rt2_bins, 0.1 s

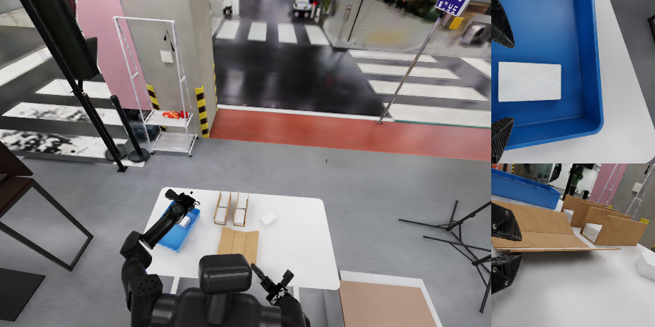R 319 -113 43, 72 60 -35, -1 -50 -87, 16. L 550 362 89, 11 32 -94, 94 -35 0, 84. Camera -95 -68 1330, 68 5 -73, 10 -99 3

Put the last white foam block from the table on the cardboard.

0 127 127 128 128 128 128 209 128 128 128 128 128 128 28
